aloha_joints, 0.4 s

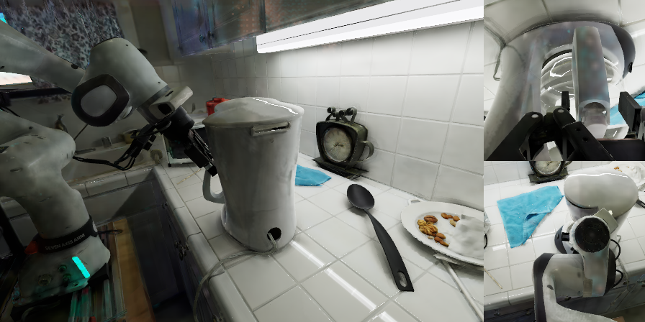R joints -16 -44 -16 -171 -16 159 5, 366 -181 169, 47 -17 -87, 36 93 1, 54. Camera 159 -707 403, 45 81 -37, 85 -52 -10
[-0.278, -0.769, -0.284, -2.989, -0.285, 2.767, 0.095, 0.61]

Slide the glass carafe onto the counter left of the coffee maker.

[-0.268, -0.673, -0.292, -2.949, -0.288, 2.820, 0.084, 0.15]
